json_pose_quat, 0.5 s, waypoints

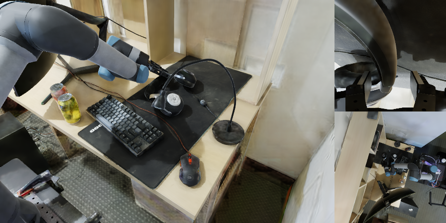R 810 102 68, 48 -70 -54, 70 67 -25, 45. Camera 67 -464 627, 60 46 -65, 59 -81 -2
{"arm": {"position": [0.810, 0.102, 0.068], "rotation": [0.387, 0.290, 0.827, -0.285], "gripper": 0.045}}

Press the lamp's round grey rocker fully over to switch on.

{"arm": {"position": [0.796, 0.046, 0.145], "rotation": [0.279, 0.288, 0.878, -0.260], "gripper": 0.029}}
